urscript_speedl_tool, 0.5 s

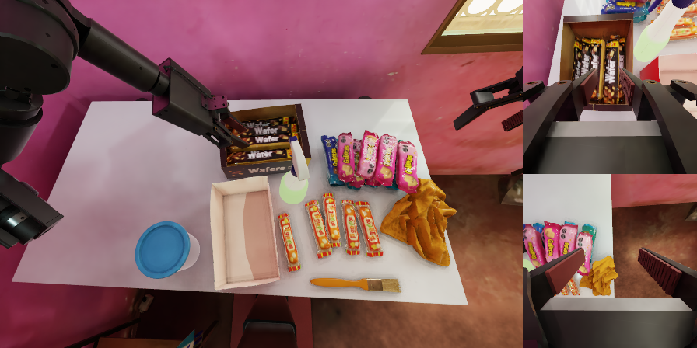R 439 398 268, 1 100 3, 100 -1 -8, 85. L -72 437 287, 46 88 12, 12 8 -99, 37. Camera 582, -5 92 39, 100 5 0

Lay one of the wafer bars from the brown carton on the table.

speedl(in_tool([0.000, 0.000, 0.000, 0.00, 0.00, 0.00]), a=5) # right
rq_move(1) # right
speedl(in_tool([-0.011, -0.001, 0.013, 0.00, 0.00, 0.00]), a=5) # left
rq_move(141) # left
